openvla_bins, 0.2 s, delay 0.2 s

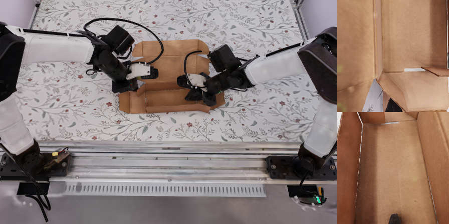R 70 -49 846, -71 33 62, -2 -89 45, 0. L -112 -78 832, 40 41 82, 5 89 -46, 0. Camera 750, 2 -45 -90

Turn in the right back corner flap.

128 128 128 128 128 128 0 134 128 128 128 128 128 0
